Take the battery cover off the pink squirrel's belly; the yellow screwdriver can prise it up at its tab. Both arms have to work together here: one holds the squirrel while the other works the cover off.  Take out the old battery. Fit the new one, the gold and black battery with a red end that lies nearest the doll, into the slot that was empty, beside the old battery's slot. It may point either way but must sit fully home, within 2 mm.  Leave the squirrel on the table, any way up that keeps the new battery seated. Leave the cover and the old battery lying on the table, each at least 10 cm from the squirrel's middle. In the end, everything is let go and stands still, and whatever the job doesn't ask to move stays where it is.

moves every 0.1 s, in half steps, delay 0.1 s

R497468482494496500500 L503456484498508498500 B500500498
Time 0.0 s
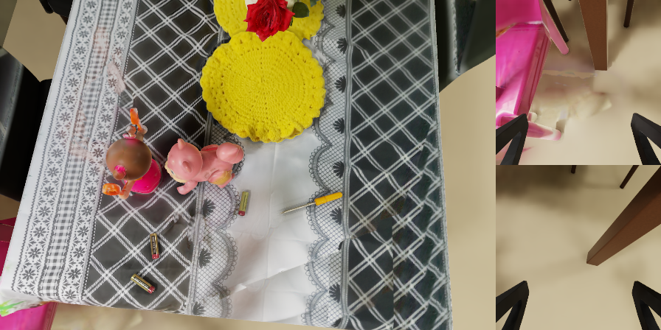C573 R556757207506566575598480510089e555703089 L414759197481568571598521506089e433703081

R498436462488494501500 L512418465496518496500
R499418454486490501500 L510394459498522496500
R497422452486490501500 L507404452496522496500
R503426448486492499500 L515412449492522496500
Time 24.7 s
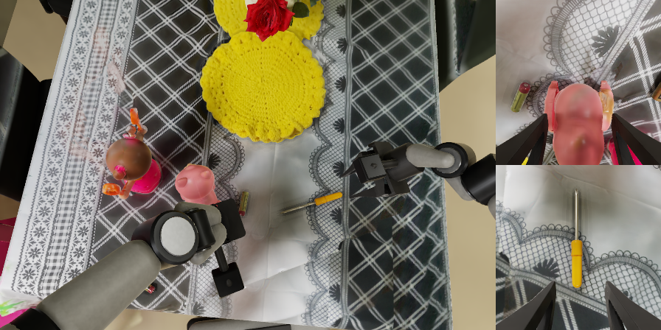C573 R559687300439577480470501595042e618620228 L493685278495599511406500465056e449583217

L502496500
L502496498
L502496500
L502496502515500506500
L500498504529500510500
L502496498535502512500
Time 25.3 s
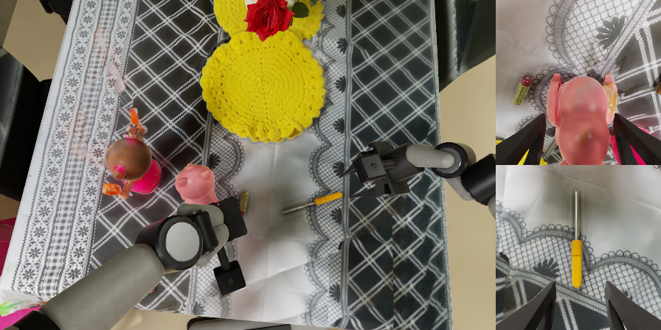C573 R559687300439577480470501595042e618620228 L494684280493598519406500465058e448583216

L489494505534498514500
L493492505535498512500
L495490505535500512500
L492494501534498514500
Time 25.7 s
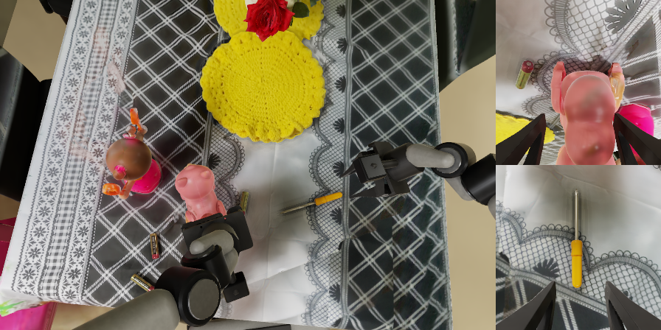C573 R559687300439577480470501595042e618620228 L494684281486589543406502466058e447583214

L492496501534498514500
L496496501532498514500
L504498499531500514500
L506496501533500512500
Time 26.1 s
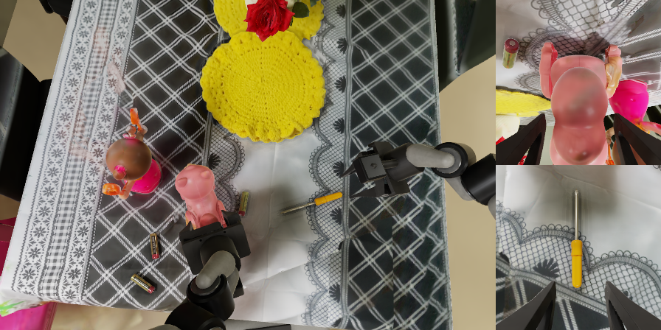C573 R559687300439577480470501595042e618620228 L491683283477573564406501465058e448586215

L502500500533498512500
L494502501532496514500
L498500502532498514500
L500500500519498508500e505536505
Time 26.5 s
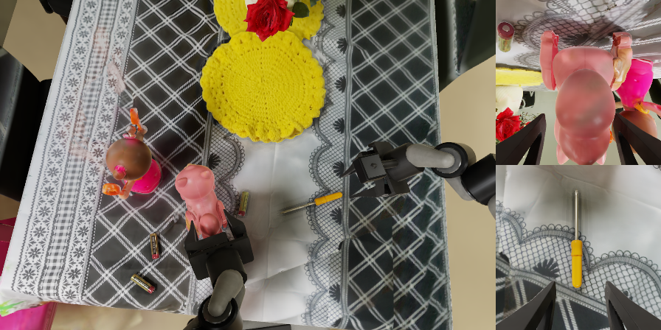C573 R559687300439577480470501595042e618620228 L492682283471553580406501466058e451592218

L500502498506498503500e495518495
L492502497
L488498497
L488498499
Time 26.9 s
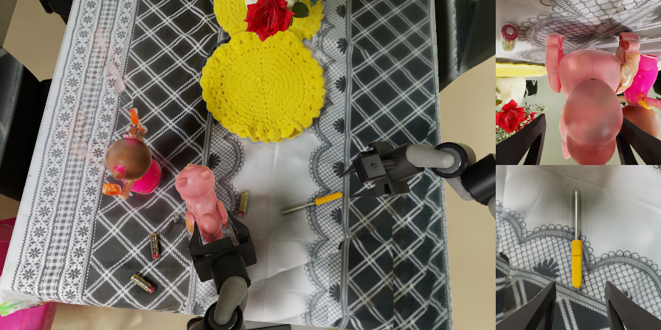C573 R559687300439577480470501595042e618620228 L493683283471548583406501467058e452597219

L490498499
L494498497
L496498500
hold
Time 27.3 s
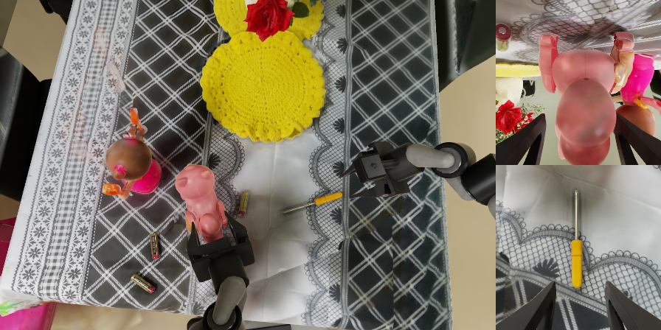C573 R559687300439577480470501595042e618620228 L492683283470548582406500465058e452596219

hold
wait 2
R479520491
R464536483500498502500
R458542479
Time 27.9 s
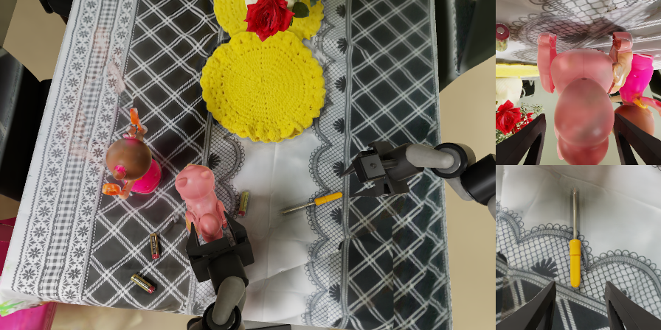C573 R558689300440577481470500595042e618621228 L492683283470548582406500465058e452597219

R458540479
R473524489 Le485508488
R487522494 Le484510486
R494526497 L497502496
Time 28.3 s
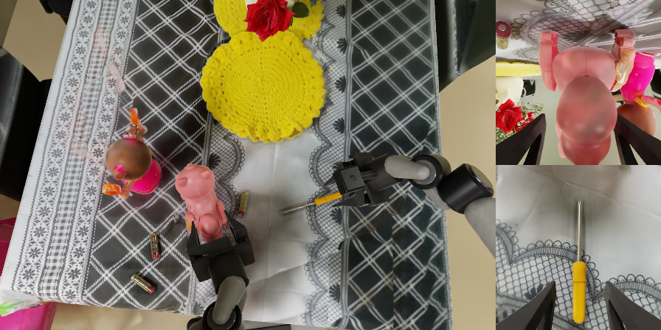C573 R552694297439576480468500595042e616625228 L492682283470547583406501465058e451597218

R495526495
R493522495
R492518497
R492518497
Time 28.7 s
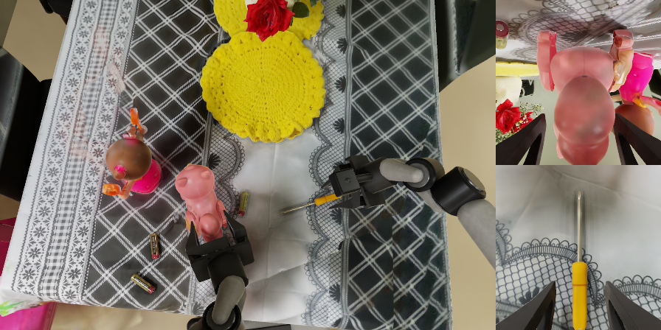C573 R551698296439577480469500595042e614626228 L492682283470548582406501465058e450598217

R494514497
R496512498 Le489506489
R498512500 L500498500e489506489
R498510500500500500460 L496502498498500500460
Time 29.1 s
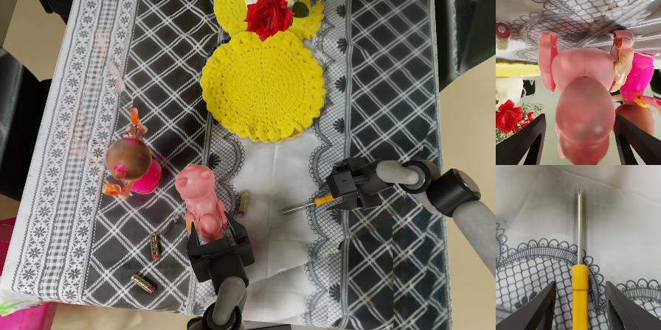C573 R551700296439577480469500595042e613628228 L492682283470548583406501465058e449598217

R498506500500500500460 L498498502500500500460
R498502500500500502474 L500498502500502500460
R498502500500500500488 L500498500500500500464
R498502500500500500488 L500498500500500500464
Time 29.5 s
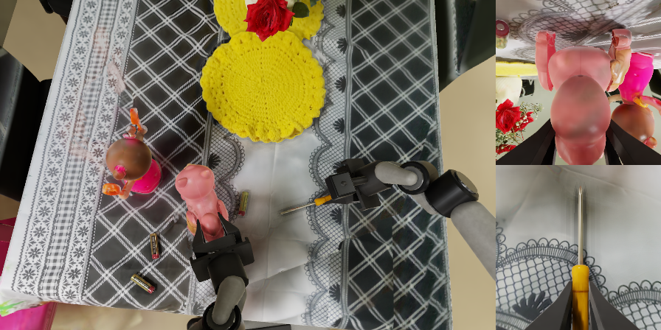C573 R550701296439577479468500595013e613628228 L492682283470548582406501465036e449599216

R498502500500500500488 L500500500500500500464
hold
hold
hold
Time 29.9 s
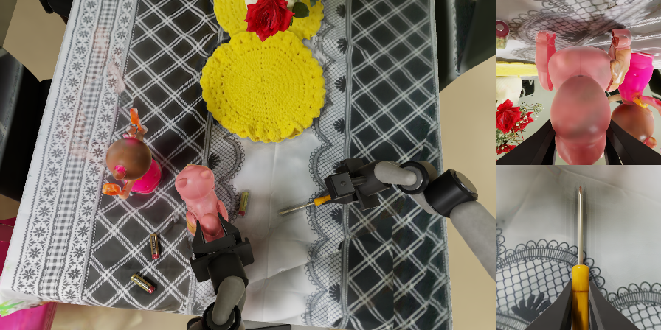C573 R550701296439576479468500595013e613628228 L492682283470548582406501465036e448598216

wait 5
R506476501 L500454500499500496490
R510452501 L500408502
R513430506 L506406517502500480490
R523428511 L506430529506496467490
R523430509 L508468519501496460490
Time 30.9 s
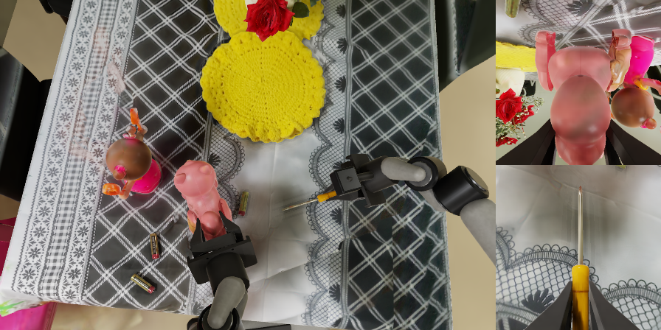C573 R551694296438576480469499595014e616625227 L493671282474553581407508465036e445590212

R523430507 L508484513499496460490
R523430509 L512484516501496460490
R523428511 L512484514501496458490
R523426513 L512484516501496458490
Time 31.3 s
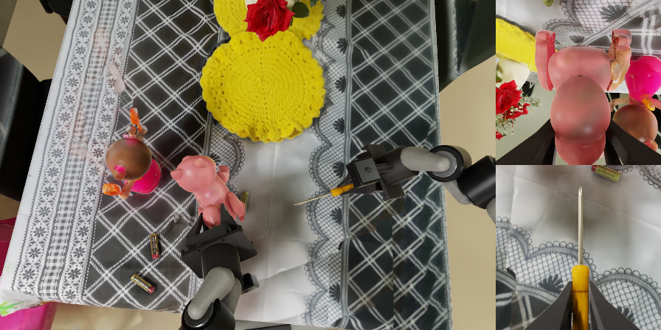C573 R555682297438576479468500595014e620618227 L495669284488560579413532462036e441590207

R523426511 L510484515499496460490
R523426511 L512486514499496462490
R523426509 L514484514499496460490
R513450506 L514484516499496460490
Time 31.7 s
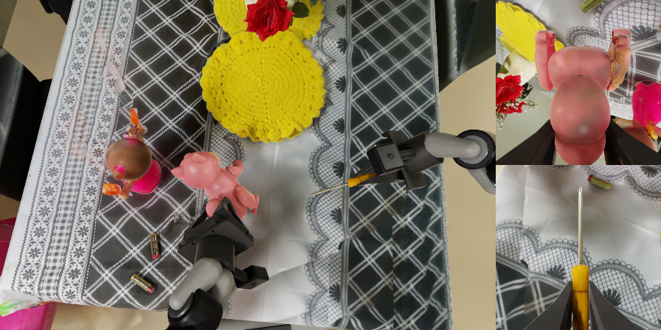C573 R559670299438576479469500595014e623612227 L497668287503563577427554459036e437592202

R505474505 L514484516501496460490
R498490498 L514484514501496460490
R496492498 L514484514501498460490
R496492498 L515484512499498460490
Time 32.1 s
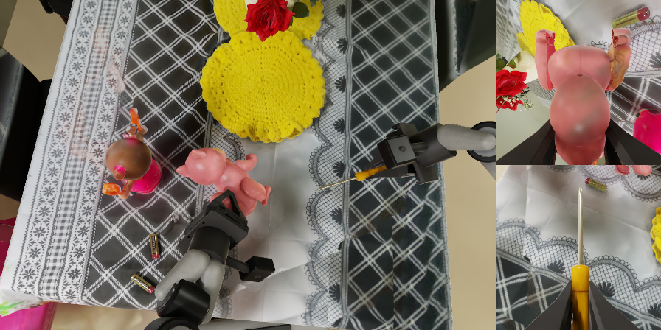C573 R561666300439577480469499595014e624609226 L500667289521561576448573455036e435596199

R496492498 L512484514499496462490
R496494498 L511486509497496461490
R498496498e500484504 L509486507495498461490
Re500482504 L501490504493500463490
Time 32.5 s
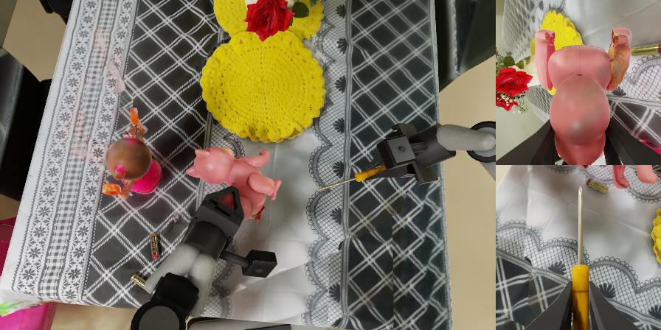C573 R560666300439576479468500595014e624609226 L502666290534558574468581451036e433598197

R503496504 L498492504490500465490
R505496505 L490496499486498466490
L493496495484500466490
L491496495484502466490
